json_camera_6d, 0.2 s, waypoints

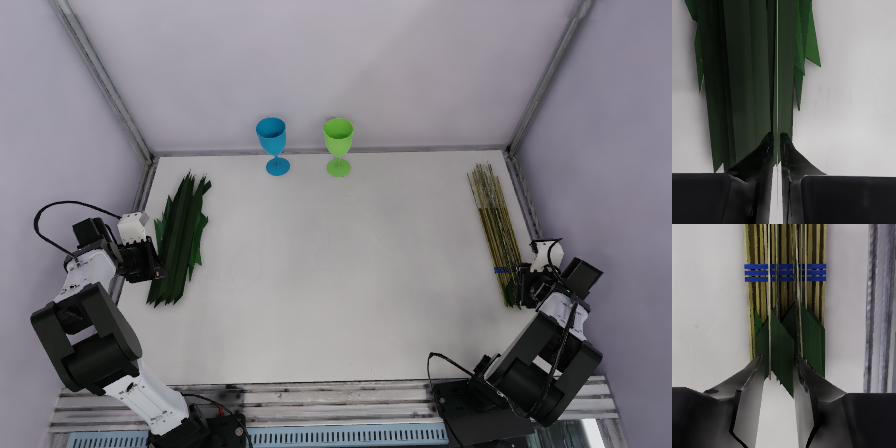R 453 158 998, 2 -20 98, 100 -3 -3, 20. L -428 115 1010, 23 -1 97, 96 -19 -23, 2. Camera 985, -1 -55 -84
{"right": {"position": [0.453, 0.158, 0.998], "rotation": [-0.034, -0.980, -0.198, 0.999, -0.029, -0.028], "gripper": 0.020}, "left": {"position": [-0.428, 0.115, 1.010], "rotation": [-0.183, -0.983, 0.037, 0.956, -0.186, -0.228], "gripper": 0.002}}

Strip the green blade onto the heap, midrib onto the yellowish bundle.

{"right": {"position": [0.463, 0.142, 0.999], "rotation": [-0.052, -0.967, -0.248, 0.998, -0.044, -0.037], "gripper": 0.010}, "left": {"position": [-0.429, 0.107, 1.020], "rotation": [-0.175, -0.985, 0.003, 0.943, -0.168, -0.288], "gripper": 0.000}}
